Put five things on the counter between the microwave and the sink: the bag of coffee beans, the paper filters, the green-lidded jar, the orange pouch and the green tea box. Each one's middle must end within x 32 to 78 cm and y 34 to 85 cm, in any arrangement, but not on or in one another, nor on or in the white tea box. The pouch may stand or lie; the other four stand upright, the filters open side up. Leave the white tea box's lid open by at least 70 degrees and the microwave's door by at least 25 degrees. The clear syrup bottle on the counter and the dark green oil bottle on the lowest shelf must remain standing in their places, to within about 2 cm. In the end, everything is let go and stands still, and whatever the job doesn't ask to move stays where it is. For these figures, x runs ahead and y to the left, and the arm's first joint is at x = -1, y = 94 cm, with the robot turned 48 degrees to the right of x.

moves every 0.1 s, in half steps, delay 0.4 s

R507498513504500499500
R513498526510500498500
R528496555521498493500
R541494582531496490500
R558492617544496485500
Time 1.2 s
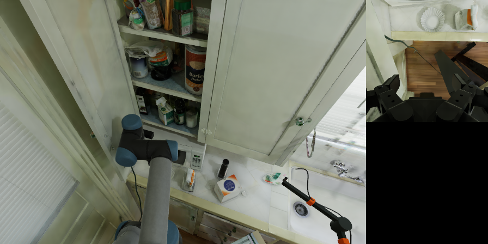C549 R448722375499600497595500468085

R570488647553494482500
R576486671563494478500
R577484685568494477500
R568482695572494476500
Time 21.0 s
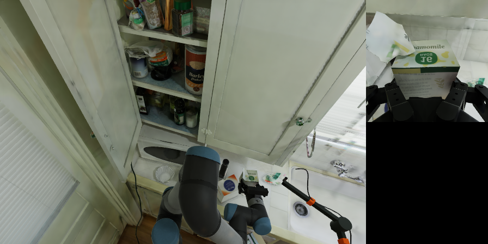C549 R595767370511543590599500488065

R555662628499462502490
R529650647496462501490
R509638659496466501490
R496614647496474501490
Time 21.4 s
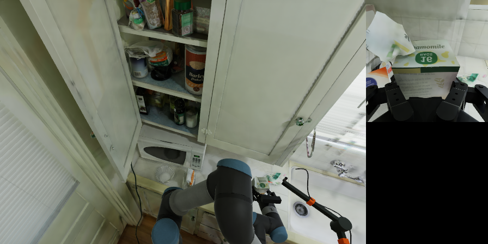C549 R613784369504541591600500496065

R486594633496482501490
R484578609498490500490
R483568589499494502490
R485560562
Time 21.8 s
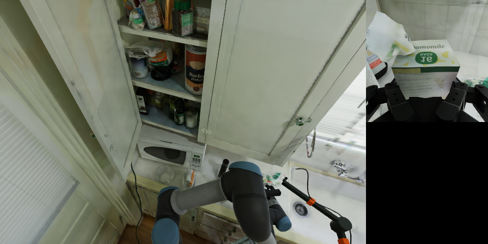C549 R618801385491542590599500510065

R488552542
R490540525500498502520
R491528515500500502520
R492518510500500502520
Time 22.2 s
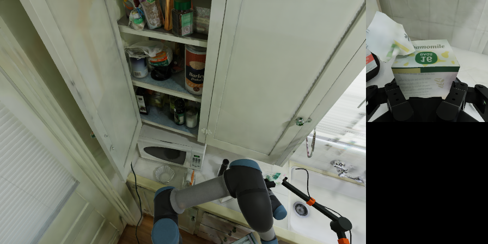C549 R617811400486543589599500516065

R494512508500500502520
R493510506500500502520
R493508506500498502506
R495508503
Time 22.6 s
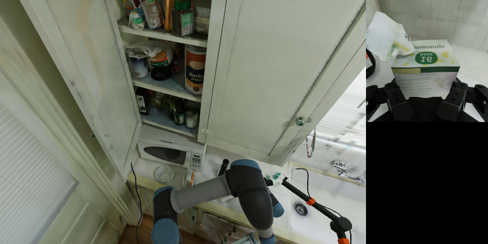C549 R617815402485543589599500516065

R497506503
R498504500
R498502500
hold
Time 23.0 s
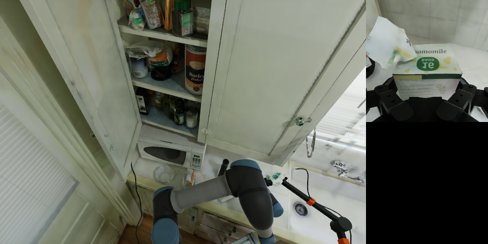C549 R616816402485542589599500516085

hold
hold
hold
hold
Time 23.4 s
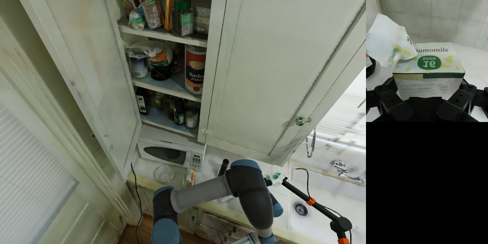C549 R616817403484542589599501517085

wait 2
R504492484
R505484472
R511468437498502499500
R518452407
R521434379491516498500
R524420358487528497500
R506410360479546499488
R489404367475558498488
